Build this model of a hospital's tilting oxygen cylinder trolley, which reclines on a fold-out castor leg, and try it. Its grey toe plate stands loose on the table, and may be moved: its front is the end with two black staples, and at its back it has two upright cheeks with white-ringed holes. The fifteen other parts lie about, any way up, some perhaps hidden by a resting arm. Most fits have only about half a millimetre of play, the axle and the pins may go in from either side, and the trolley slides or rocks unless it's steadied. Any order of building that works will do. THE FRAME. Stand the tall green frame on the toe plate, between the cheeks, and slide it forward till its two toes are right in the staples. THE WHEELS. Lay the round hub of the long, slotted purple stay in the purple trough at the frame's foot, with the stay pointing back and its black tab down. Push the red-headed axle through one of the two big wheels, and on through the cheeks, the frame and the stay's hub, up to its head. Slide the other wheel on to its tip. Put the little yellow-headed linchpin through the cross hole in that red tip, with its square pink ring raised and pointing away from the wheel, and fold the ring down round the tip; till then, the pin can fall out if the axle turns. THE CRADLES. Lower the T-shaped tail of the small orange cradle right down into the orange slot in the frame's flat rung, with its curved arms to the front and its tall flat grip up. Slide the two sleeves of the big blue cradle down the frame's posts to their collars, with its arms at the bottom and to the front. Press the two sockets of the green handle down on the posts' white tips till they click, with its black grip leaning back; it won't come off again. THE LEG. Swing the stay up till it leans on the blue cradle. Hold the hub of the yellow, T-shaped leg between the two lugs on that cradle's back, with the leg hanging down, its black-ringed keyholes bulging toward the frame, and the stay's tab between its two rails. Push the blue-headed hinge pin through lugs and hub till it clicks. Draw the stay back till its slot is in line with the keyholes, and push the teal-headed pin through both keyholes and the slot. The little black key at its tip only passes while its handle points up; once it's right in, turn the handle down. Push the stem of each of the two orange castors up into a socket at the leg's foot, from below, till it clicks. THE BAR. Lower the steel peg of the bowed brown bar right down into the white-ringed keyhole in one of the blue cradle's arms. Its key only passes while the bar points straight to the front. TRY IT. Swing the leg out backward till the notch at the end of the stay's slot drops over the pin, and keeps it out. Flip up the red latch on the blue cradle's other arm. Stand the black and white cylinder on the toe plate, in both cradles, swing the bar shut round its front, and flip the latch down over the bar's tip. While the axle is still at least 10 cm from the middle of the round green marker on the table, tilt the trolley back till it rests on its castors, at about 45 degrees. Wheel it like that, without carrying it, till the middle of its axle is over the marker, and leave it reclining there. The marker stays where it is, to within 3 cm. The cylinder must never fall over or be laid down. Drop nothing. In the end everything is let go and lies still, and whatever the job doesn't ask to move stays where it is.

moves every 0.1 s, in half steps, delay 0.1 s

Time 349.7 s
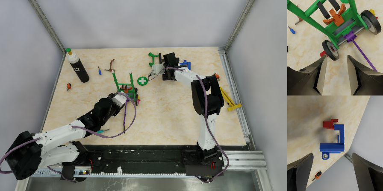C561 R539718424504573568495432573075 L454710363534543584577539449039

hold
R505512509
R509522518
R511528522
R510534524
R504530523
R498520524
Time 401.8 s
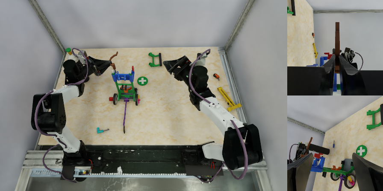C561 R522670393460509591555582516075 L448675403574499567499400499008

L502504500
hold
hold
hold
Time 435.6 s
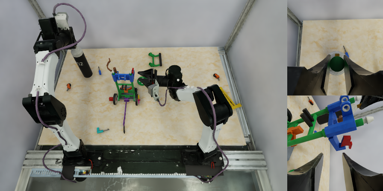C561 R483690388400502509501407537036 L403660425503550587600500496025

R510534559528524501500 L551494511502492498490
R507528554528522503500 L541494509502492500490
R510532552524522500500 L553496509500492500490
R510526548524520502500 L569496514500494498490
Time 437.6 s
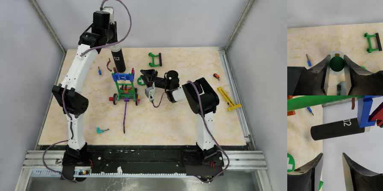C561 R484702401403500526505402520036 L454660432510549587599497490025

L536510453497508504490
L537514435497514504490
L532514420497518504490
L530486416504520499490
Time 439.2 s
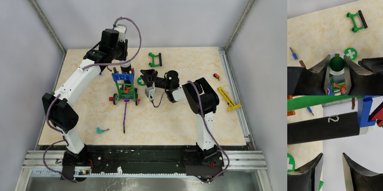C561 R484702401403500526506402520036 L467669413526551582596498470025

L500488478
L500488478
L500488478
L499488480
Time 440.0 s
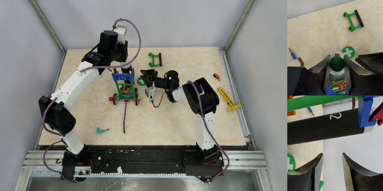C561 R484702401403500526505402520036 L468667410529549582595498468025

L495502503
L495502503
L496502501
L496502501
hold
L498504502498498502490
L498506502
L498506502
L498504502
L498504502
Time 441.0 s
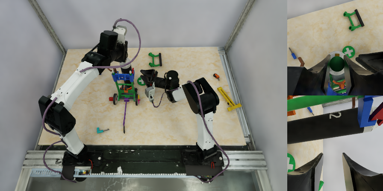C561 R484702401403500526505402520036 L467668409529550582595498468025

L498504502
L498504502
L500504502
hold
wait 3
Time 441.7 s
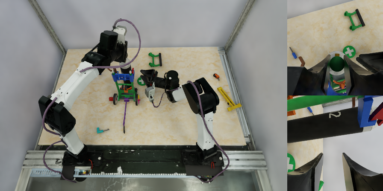C561 R484702401403500526505402520036 L467668409528550582595498468025

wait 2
L502502486500504500490
L503502472500510500490
L501502460500516500490
L500498449500520500490
L503492458502518500490
L507494461502518498490
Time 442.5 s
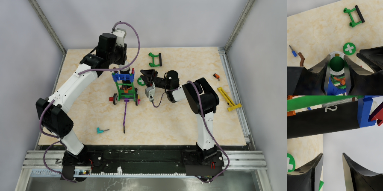C561 R484702401403500526506402520036 L466669406530551580594499465025

L506496463502516498490
L507500461500516500490
L505494468502514500490
L507494473502514500490
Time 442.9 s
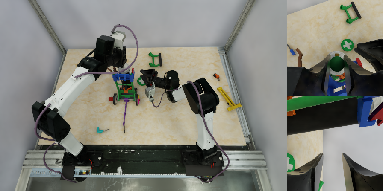C561 R484702401403500526506402520036 L466669402534551579592498461025

L507498471502514500490
L506500466500516500490
L506498464502516500490
L507494469502514500490
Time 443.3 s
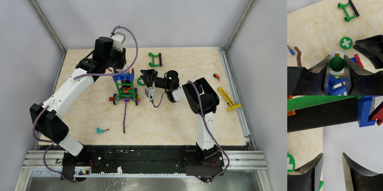C561 R484702401403500526506402520036 L466669399537552577591498458025

L506496475502512500490
L507496483502510500490
L507500485502508500490
L507500485500508500490
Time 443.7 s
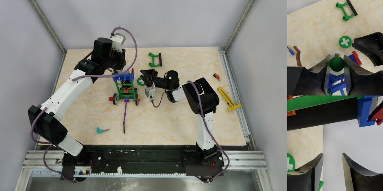C561 R484702401403500526506402520036 L466668398538551577590499456025

L505500485500508500490
L504498487502508498490
L504496490
L505496497
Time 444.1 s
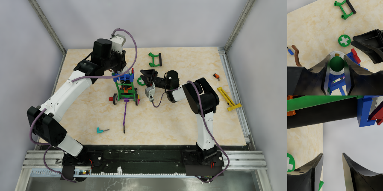C561 R484702401403500526506402520036 L467669396541552575588499453025

L504496503
L503498505
L503498505
L503498505
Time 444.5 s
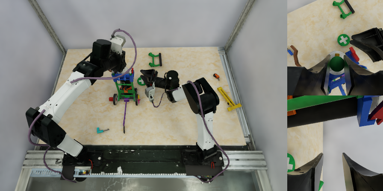C561 R484702401403500526506402520036 L467668395541551575588499453025

L503498505
L501500504
hold
hold
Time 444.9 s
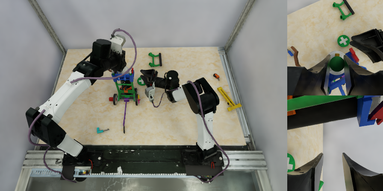C561 R484702401403500526506402520036 L467668396542550576588499453025

hold
L500504500
L500504500
L500504500
L500504500
L500504500
L498508500498496502490
L498510500496494501490
L498514498496494501490
L496518497496496501490
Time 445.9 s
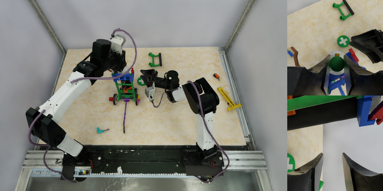C561 R484702401403500526506402520036 L467668396542550576588499452025

L496518499496496501490
L496512499496496501490
L496510499496496501490
L496508499496496501490
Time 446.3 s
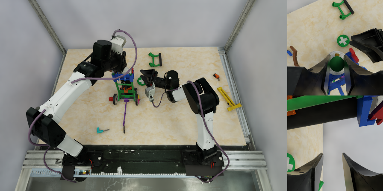C561 R484702401403500526506402520036 L467669396542550576588499452025

L496510499496496501490
L496508499496494501490
L496508499496496501490
L496508499
L498508500
L498508500
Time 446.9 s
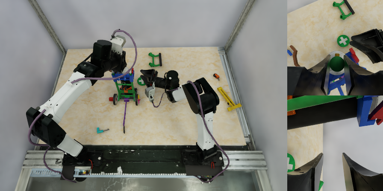C561 R484702401403500526506402520036 L467669396541550576589498454025

L498508498
L498508498
L498508498
L498506498
L500506498
L500506498498500502522
L500506498498500502522
L500506498498500502519
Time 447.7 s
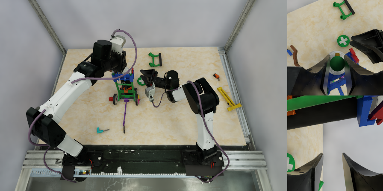C561 R484702401403500526506402520036 L467668396541550576589498454045

L498510498
L499514496
L499512496
L499512496
L495504491
L492494487
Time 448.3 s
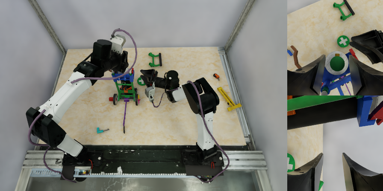C561 R484702401403500526506402520036 L467668396541550576589498454046

L487480480
L484462473
L468446472494504497500
L450436471487510494500
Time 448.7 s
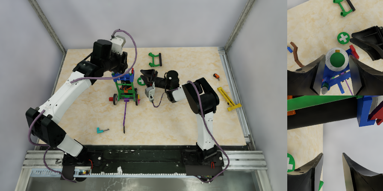C561 R484702401403500526506402520036 L466669394540554575589498454046

L431430474475516490460
L412440479465522488460
L421496477457528491466
L434562471448534493495
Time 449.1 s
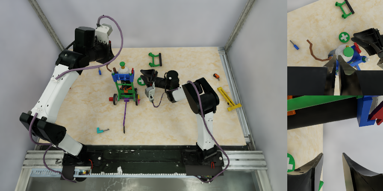C561 R484702401403500526506402520036 L455653395544554572588490454002

L464588460454534496500
L474590461461532493500
L479576468471530491500
L472578473473526489500
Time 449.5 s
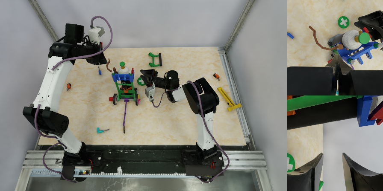C561 R484702401403500526506402520036 L446663393552566554582478448000

L467588480473524491500
L473586481473522491500
L479574480477520490500
L487554480483518491500
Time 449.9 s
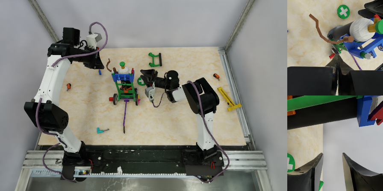C561 R484702401403500526506402520036 L440674393556571543579471446000

L501544484487516492500
L510536489491514492500
L515536492491512492500
L515536492491510492500
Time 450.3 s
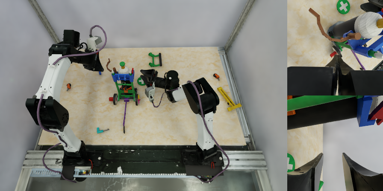C561 R484702401403500526506402520036 L440678392557572539577468445000

L515530494493510493500
L516526499495508493500
L518524501497508493500
L522524502497508493500
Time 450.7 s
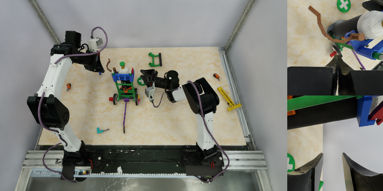C561 R484702401403500526506402520036 L440680393558572538577467445000

L522524502497508493500
L516522499495506493500
L513520496495506493500
L509518493495506493500
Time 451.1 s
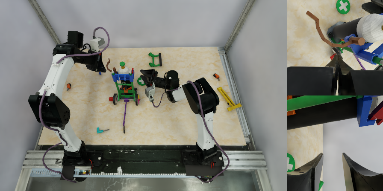C561 R484702401403500526506402520036 L442681394558572538576468444000

L510516491495506493500
L510516491495506493500
L510516491495506493500
L510514491497504493500
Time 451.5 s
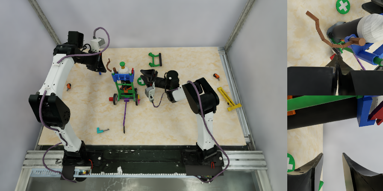C561 R484702401403500526506402520036 L442682394559572537576467444000

L507508495499504496500
L504500499
L502492500
L500492502
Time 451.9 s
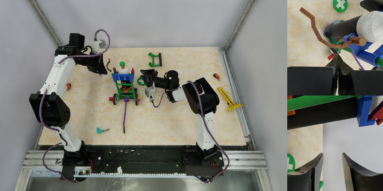C561 R484702401403500526506402520036 L443684393561571534574463444000

L498494502
L498494502
L498494502
L500494502
L498494502
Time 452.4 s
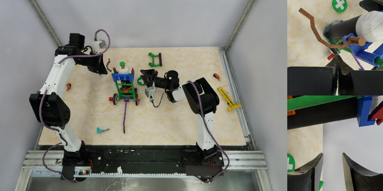C561 R484702401403500526506402520036 L443684393561571534574463443000

L498494502
L498494502
L500494502
L504496511
L509498518503500496500
L508502528
L509510532
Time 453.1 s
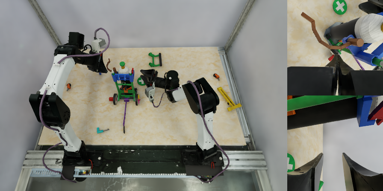C561 R484702401403500526506402520036 L443682394562570536574465442000

L512512535
L515510533
L520508528
L525508522
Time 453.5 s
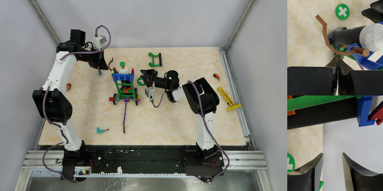C561 R484702401403500526506402520036 L444683401562569537573466441000

L527510519494498499500
L530512517492496499500
L530512515492496501500
L530512515492494501500
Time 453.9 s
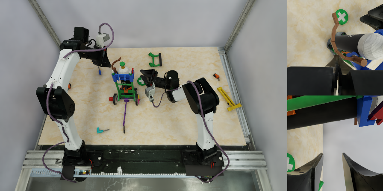C561 R484702401403500526506402520036 L448682404563568536572466439000

L529514511492494501500
L529516509491492503500
L527514507491492503500
L529514509493492503500
